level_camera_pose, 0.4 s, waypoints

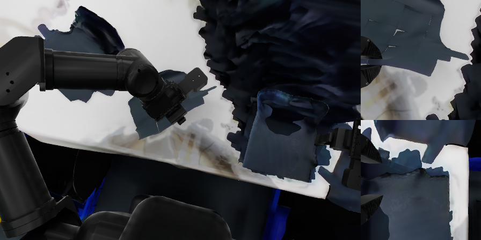R 453 867 133, 3 99 10, -97 1 23, 49. L -8 878 227, 15 99 6, 61 -4 -79, 9. Camera 992, 0 97 23, 100 0 0
R613717283503599510403501523049 L498720307515599506561496421009

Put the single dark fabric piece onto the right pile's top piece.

R593709290503599510402500522050 L514740301506600507577500436000
